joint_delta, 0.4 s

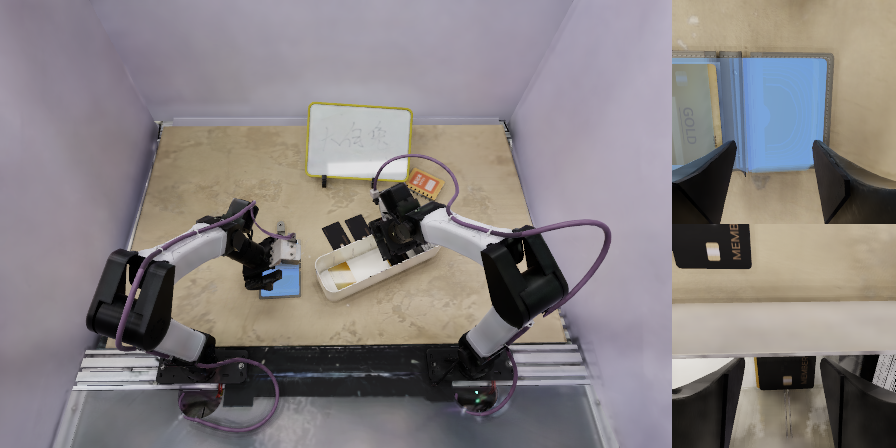R joints 30 94 54 -28 4 5, 286 -154 35, 35 11 -93, 39 -92 4, 63. L joints -18 85 43 -37 32 65, 217 166 33, -3 -56 -83, -100 -4 6, 63. Camera -159 13 957, 49 -1 -87, -1 -100 1

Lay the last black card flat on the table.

R500510489516509497501 L500500500500500500501
